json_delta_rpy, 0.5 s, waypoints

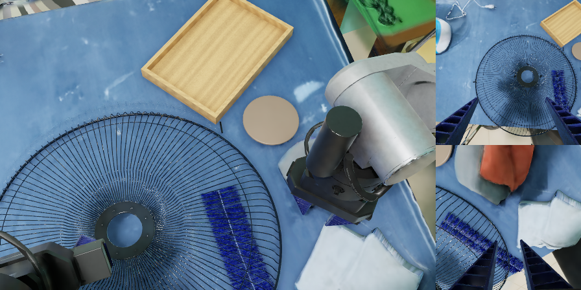R 263 -37 99, 4 1 -100, -86 -51 -4, 36. L 349 313 320, 58 -17 -80, -25 -97 3, 103. Camera 140 220 838, 37 -24 -90, -54 -84 0

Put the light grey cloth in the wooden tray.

{"right": {"position": {"x": -28.8, "y": 2.8, "z": -57.8}, "rotation": {"roll": -0.8, "pitch": 2.4, "yaw": -3.3}}}
